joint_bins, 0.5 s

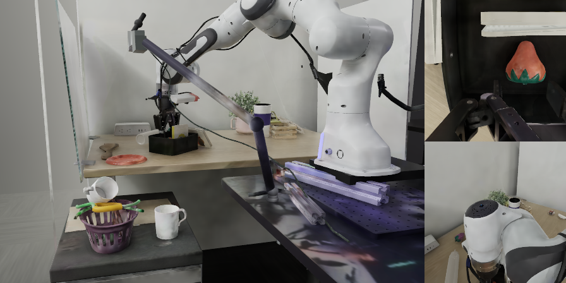R joints 14 59 25 -75 -29 130 5, 634 393 58, 3 0 -100, -63 77 -1, 54. Camera -860 633 306, 95 -27 -18, -28 -96 0

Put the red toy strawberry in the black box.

122 105 138 128 136 104 124 158
